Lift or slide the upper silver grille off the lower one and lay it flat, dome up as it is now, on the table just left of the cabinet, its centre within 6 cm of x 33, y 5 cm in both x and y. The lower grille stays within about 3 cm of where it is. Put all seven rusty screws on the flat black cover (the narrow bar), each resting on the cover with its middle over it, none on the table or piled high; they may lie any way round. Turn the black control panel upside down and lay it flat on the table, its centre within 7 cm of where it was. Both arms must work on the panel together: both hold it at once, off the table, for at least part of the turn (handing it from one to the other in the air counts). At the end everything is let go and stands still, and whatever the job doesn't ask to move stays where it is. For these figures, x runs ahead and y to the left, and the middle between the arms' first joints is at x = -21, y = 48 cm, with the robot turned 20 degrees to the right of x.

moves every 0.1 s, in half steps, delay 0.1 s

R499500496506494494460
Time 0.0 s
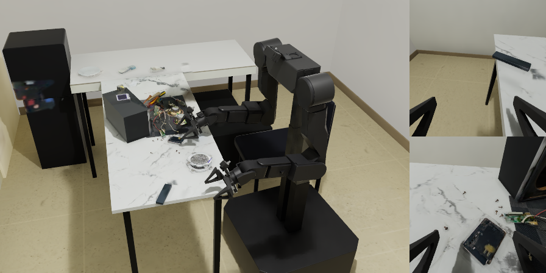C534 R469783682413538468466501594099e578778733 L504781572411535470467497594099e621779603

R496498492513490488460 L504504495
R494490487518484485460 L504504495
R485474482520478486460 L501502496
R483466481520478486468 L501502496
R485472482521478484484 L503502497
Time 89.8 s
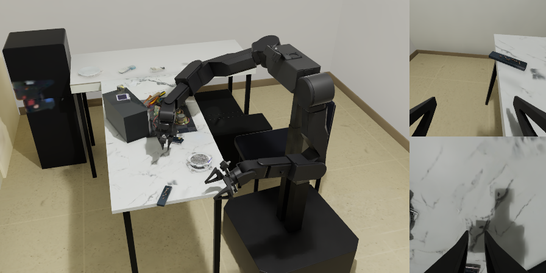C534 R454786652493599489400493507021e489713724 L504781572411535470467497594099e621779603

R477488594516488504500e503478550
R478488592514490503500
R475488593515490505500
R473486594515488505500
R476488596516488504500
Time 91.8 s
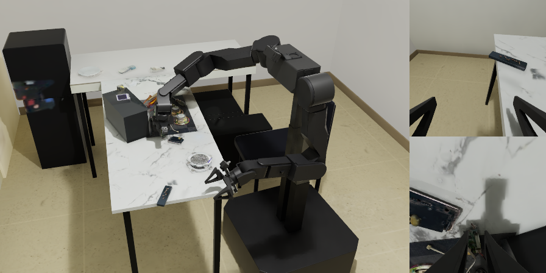C534 R447791687491599507402492483021e491708737 L504781572411535470467497594099e621779603

R502508511
R502508511
R502508511
R502508511
R502504507
R500502506
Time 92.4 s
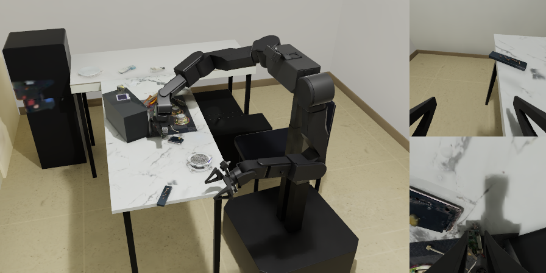C534 R447792688491599509402493483021e491708737 L504781572411535470467497594099e621779603

R501502504
R501500504
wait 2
R502506501
R503514499
R502518501
R502516501
R499514496
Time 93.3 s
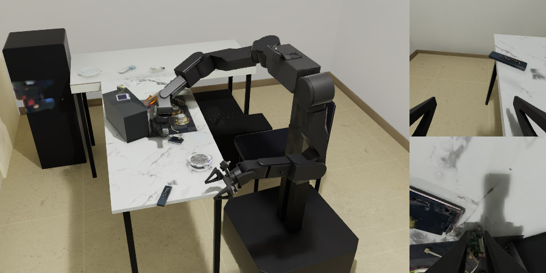C534 R448794690491599510402493482021e491709737 L504781572411535470467497594099e621779603

R501512490
R503512492
R502512494
R499508496
R500508494
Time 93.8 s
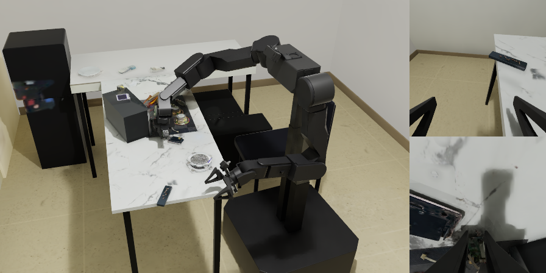C534 R448797690491599510402493483021e491710737 L504781572411535470467497594099e621779603

R501504492
R503504492
R501502492
R501502492
R501500492
R501500490
R501500492
R502500494
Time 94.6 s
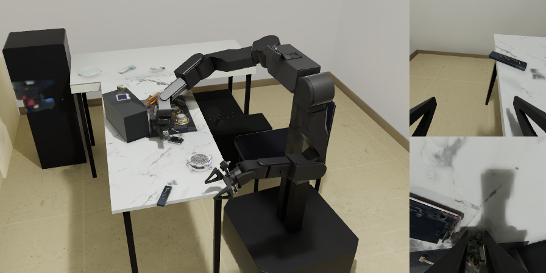C534 R448798690491599509402493482021e491710736 L504781572411535470467497594099e621779603

hold
hold
hold
R500500500500500500479
R500500500500500500479
R500500500500500500492
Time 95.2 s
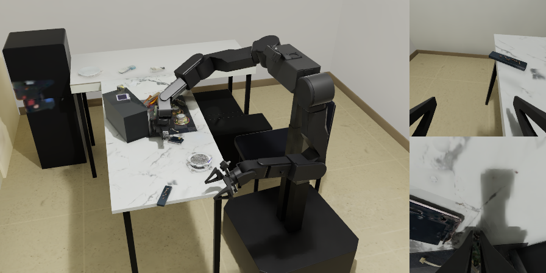C534 R448798689491599509402493482008e491710736 L504781572411535470467497594099e621779603

R500500500500500500494
R500500500500500500494
R500500500500500500494
R501474498
R501448496498502499494
R504426453487508500494
R495412430482516504494
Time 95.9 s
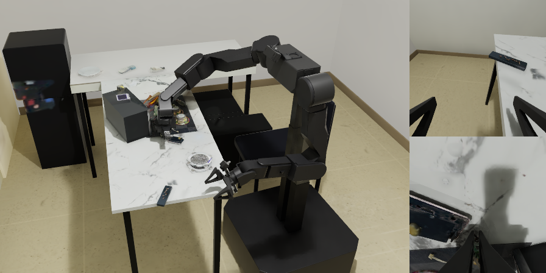C534 R450796688494599512402496483007e491710736 L504781572411535470467497594099e621779603

R491426412476516506494
R496452411479514505494
R506474411480512501494
R509478429485504501494
R512480430485504499494
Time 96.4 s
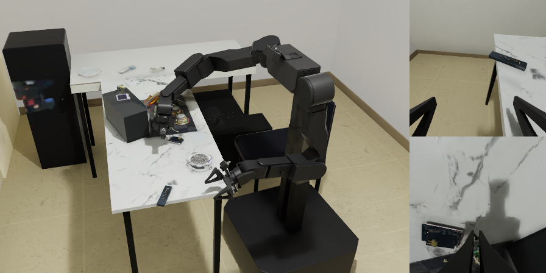C534 R449786672490600501401490498006e490709733 L504781572411535470467497594099e621779603

R510486429484512498494
R515486412482514498495
R515490433486506497494
R515488435485506499495
R509486433484514498495
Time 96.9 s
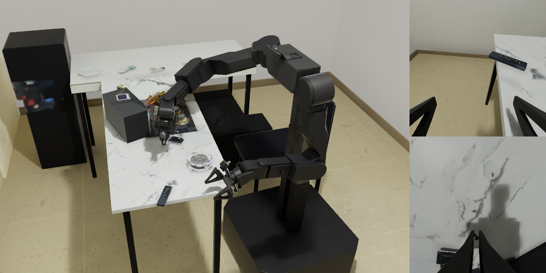C534 R451785658488599493401489509006e489712726 L504781572411535470467497594099e621779603

R516486412482512498495
R519488430484504496495
R515488435486506497495
R505488438484514498495
R513486417482514498495
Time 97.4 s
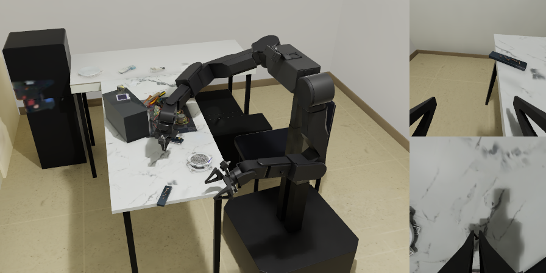C534 R452784644487598485402489518006e489715720 L504781572411535470467497594099e621779603

R515488435486506497495
R511490440486508497495
R502490441485516499495
R506490424484516498495
R514490437488506498495
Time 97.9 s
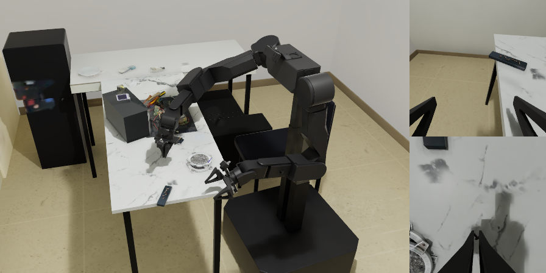C534 R454783629484596477405491529006e490719712 L504781572411535470467497594099e621779603

R508488441488508498495e508522465
R497490442485516499495e511524464
R500492428483518500495
R509492444489508500495
R507490445489508500495
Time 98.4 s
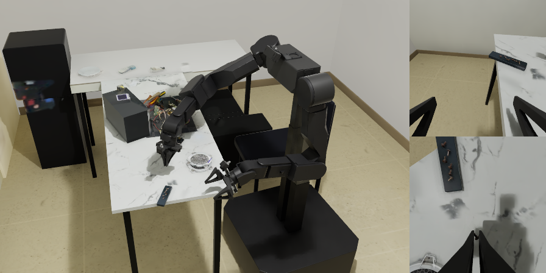C534 R458782613482593469407495538006e492723701 L504781572411535470467497594099e621779603

R492492444487516502495
R500494428487516500495
R509494446490508499495
R505510457492506499495
R491526471493512502495
